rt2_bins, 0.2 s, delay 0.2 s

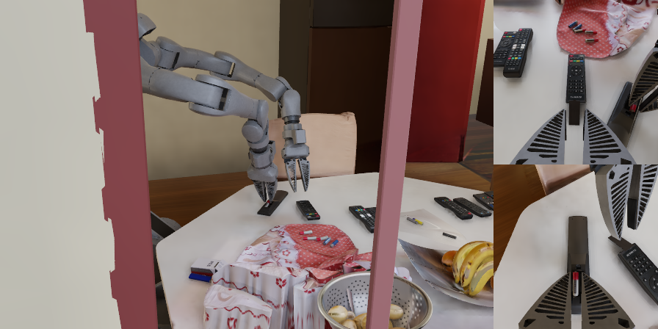R 440 47 42, 10 38 -92, 96 -27 0, 15. L 553 115 59, 15 -50 -85, -96 -29 0, 32. Camera 549 -1768 834, -10 93 -34, 99 10 0

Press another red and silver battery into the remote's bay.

0 129 125 139 126 128 124 219 128 128 128 128 128 128 184
